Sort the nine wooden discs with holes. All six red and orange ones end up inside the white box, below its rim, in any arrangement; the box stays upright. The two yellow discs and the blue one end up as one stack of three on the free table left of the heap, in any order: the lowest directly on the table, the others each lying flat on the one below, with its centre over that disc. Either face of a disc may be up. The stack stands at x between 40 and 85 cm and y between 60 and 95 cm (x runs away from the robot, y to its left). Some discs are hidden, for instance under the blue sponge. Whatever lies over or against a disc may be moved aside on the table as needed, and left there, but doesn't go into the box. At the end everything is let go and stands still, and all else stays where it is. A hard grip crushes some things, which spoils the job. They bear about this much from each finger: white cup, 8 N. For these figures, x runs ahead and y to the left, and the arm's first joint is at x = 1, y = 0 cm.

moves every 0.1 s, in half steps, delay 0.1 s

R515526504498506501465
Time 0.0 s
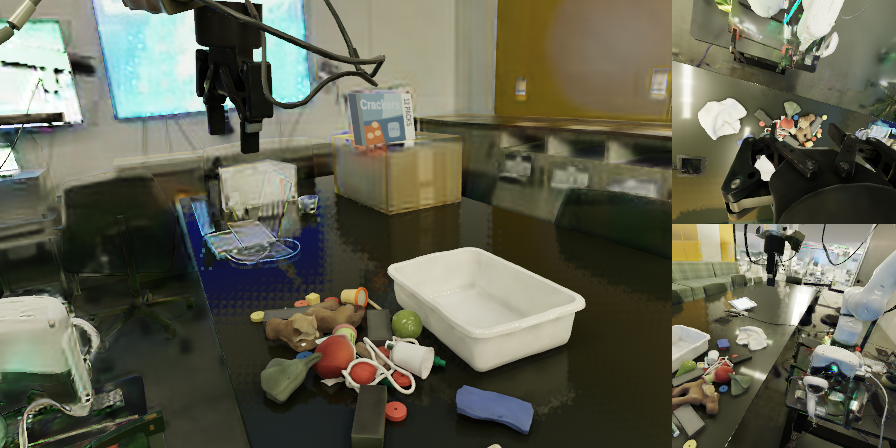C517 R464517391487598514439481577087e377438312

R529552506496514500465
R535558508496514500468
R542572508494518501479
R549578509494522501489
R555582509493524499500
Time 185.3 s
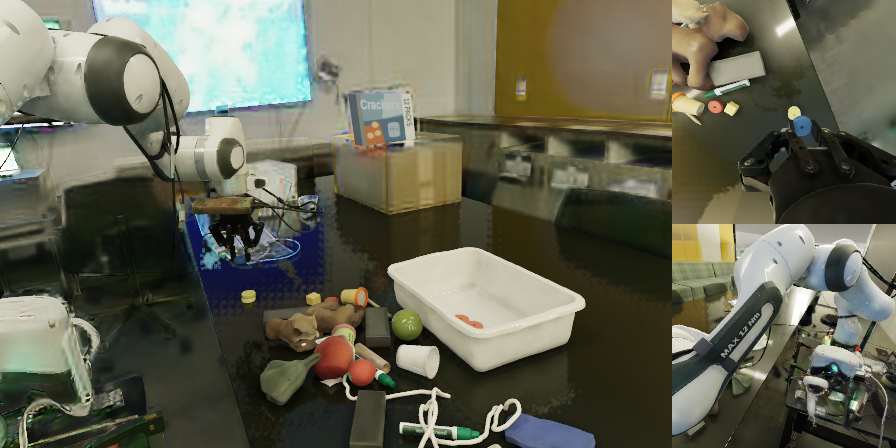C517 R431602511499600505401498513034e415493398

R506576539502514495490
R510564531502512495490
R512552525502510495490
R512546521502508495490
R511542519502508495490
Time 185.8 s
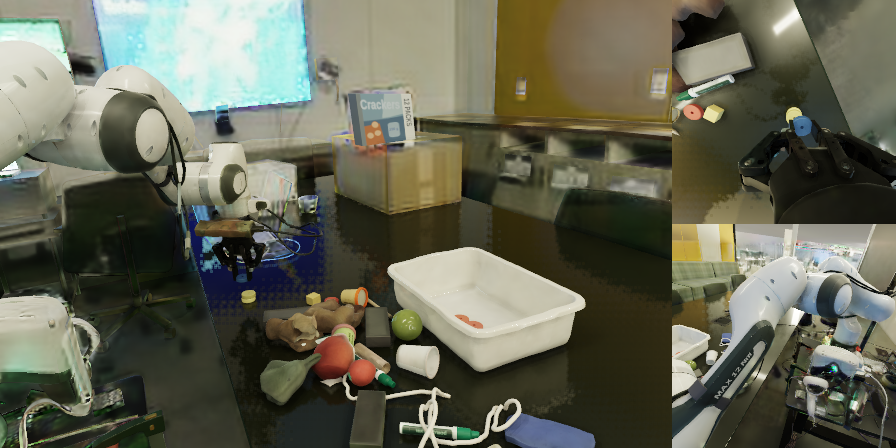C517 R430616516499600505402498517034e414508401

R510536515502506495490
R509530514502506495490
R509526509502506495490
R508522507502506495490
R509520505502506495490
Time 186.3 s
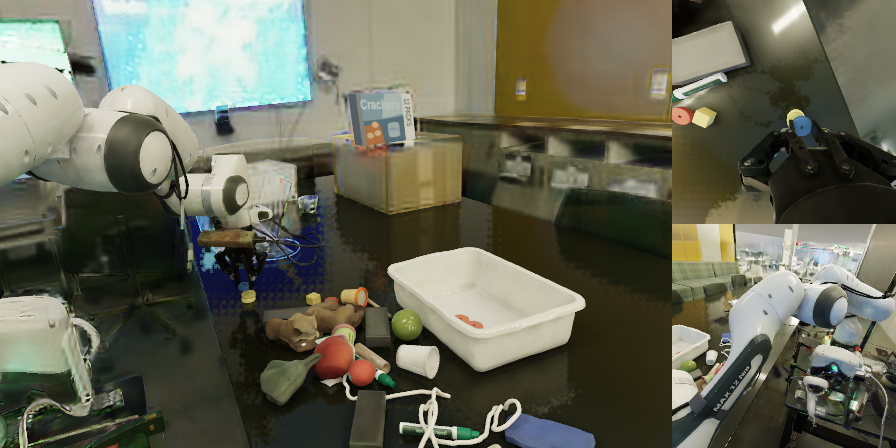C517 R430622516498600505402497518034e413514402

R509520505502506495490
R509516505502506495490
R508512507504506494490
R509508509504506494490
R510506511504504494490
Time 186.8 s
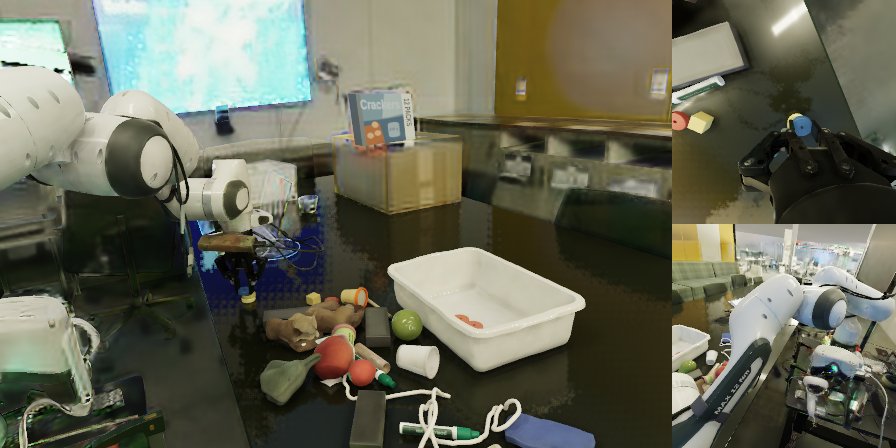C517 R430625515498600504402497518034e413516402

R510504511504506494490
R510504511504506494490
R508504512504504494490
R504504509503504496490
R504504507
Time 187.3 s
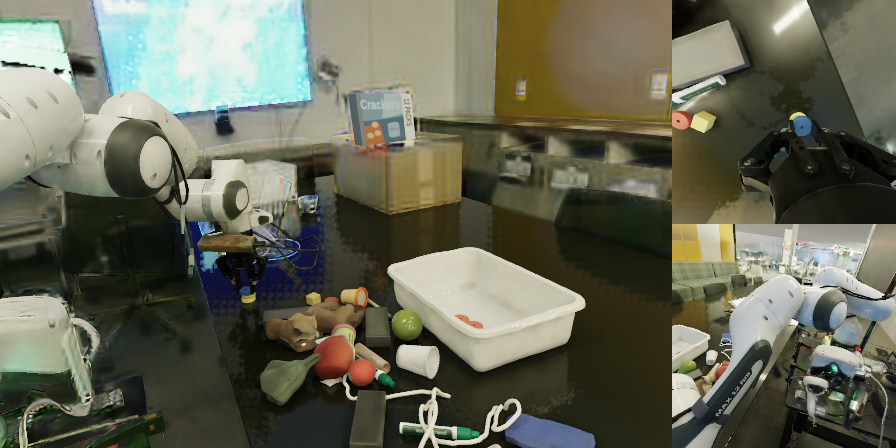C517 R431625516500600505402499519034e413516402

R502502504
hold
hold
hold
hold
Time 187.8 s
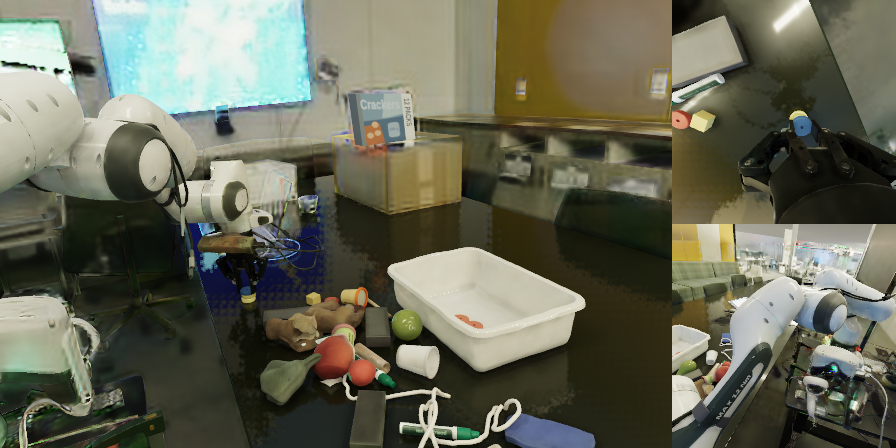C517 R431625517501600506402500521034e412517402

R502500499500498500519
R501500497500498500519
R502500499500498500519
R501500497500498500512
hold
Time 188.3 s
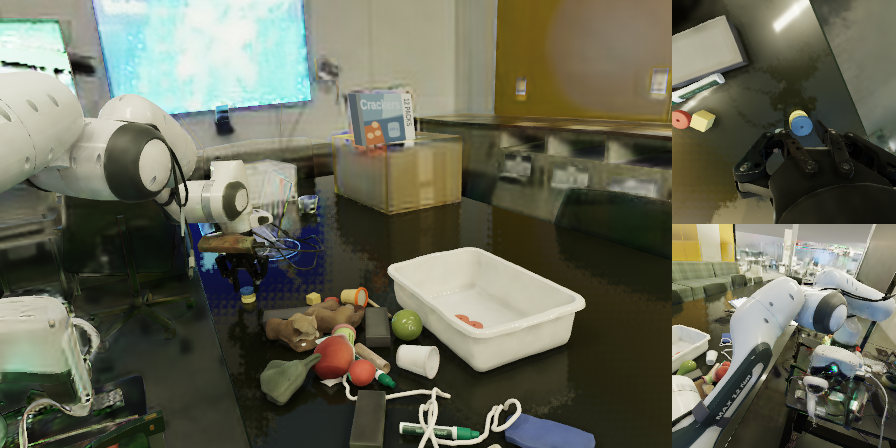C517 R431625517501600506402500521052e412517402

hold
hold
hold
hold
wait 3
R506466495499502498500
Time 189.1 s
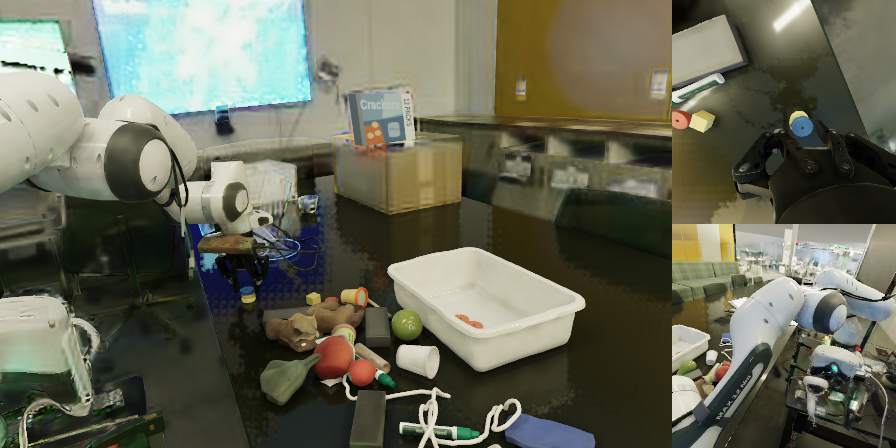C517 R431626517501600506402500520053e413517402

R514434491499506498500
R544412481501520497500
R572400469502532495500
R591418458504542494500
R594442452502546495500
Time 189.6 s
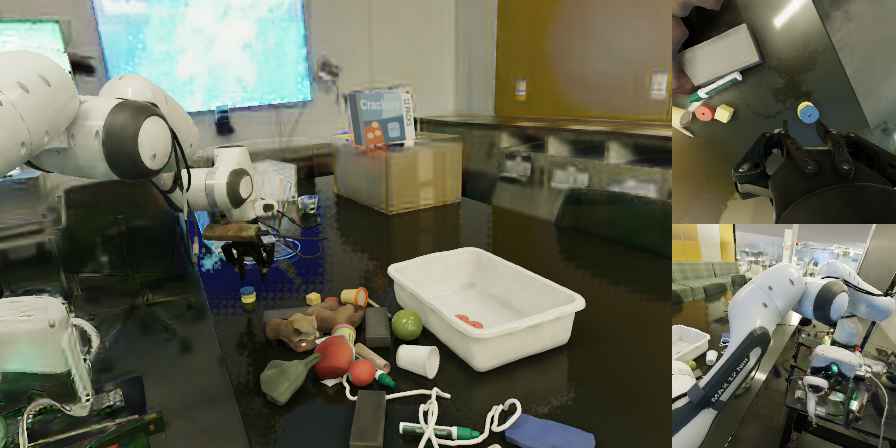C517 R439616517504600509404501527053e415509401

R573466453503540496500
R567484459503540496500
R567492463505542497500
R557492470504538498500
R562492472506540499500
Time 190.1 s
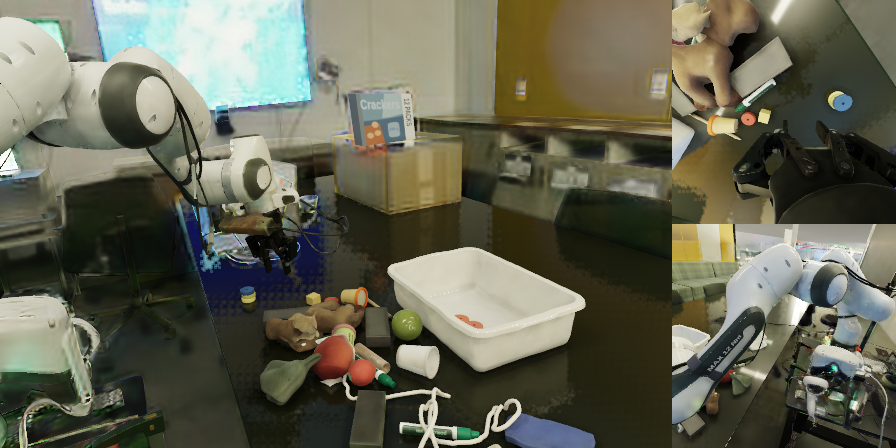C517 R456611511510599510412504547053e419500399

R569490473509542500500
R559490476507538501500
R563492474507538501500
R560492477507538501500
R555492480509536500500
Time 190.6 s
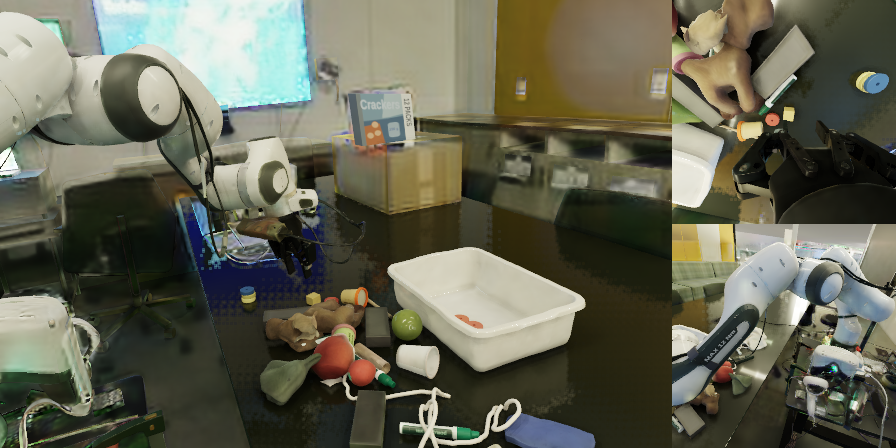C517 R470611507515598512423504564053e422499397

R538492486507528501500
R530492488505526502500
R524492490505524502500
R521492492505522502500
R519492493505520502500
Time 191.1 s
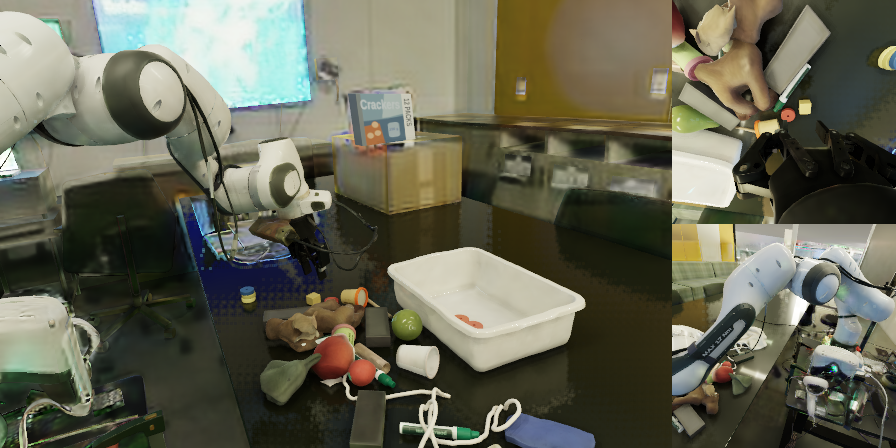C517 R479611504518597513433503574053e424499396

R515494495505518502500
R513494496504516503500
R513494496504516503500
R513494496504516503500
R510494497504514503500
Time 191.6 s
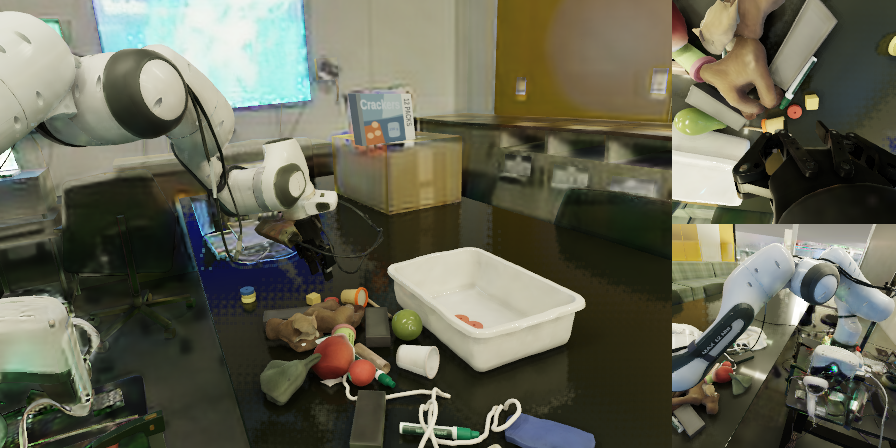C517 R483611503520597513437502578053e425499396

R504496500504512503500
R499496503504510503500
R495496503504510503500
R495496503504508503500
R495496503502508504500
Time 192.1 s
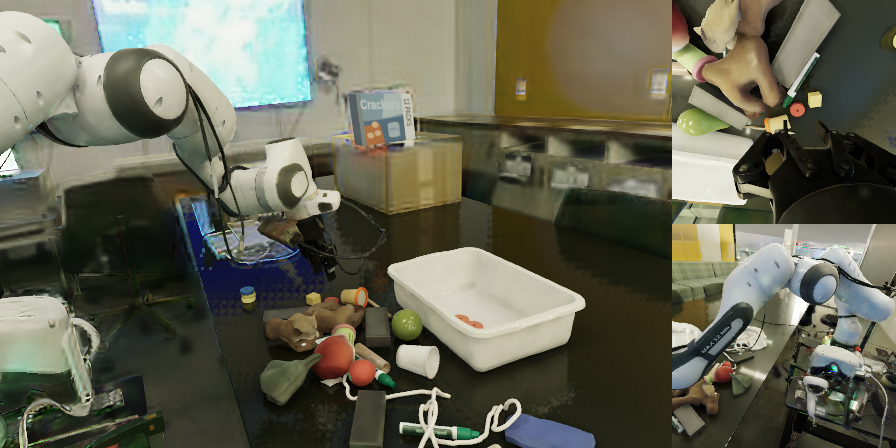C517 R485611502520597514440502580053e425499396

R496496500502506504500
R496496500
R497496499
R497496499
R497496499
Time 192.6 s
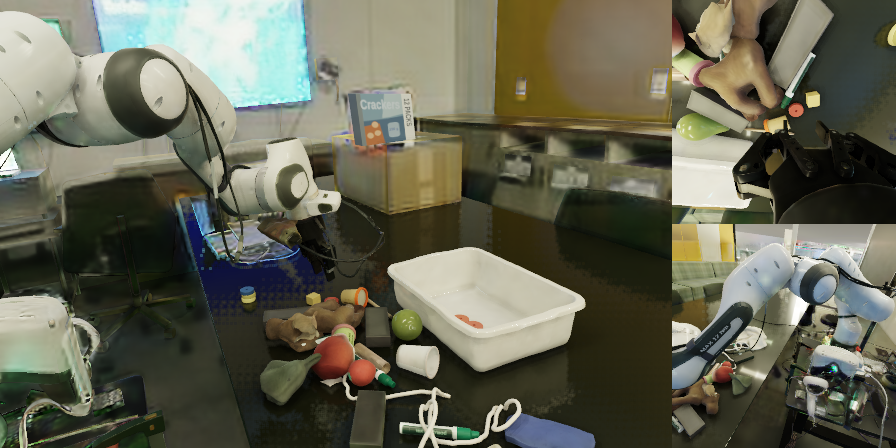C517 R484611503519597514442499581053e425499396

hold
hold
hold
hold
hold
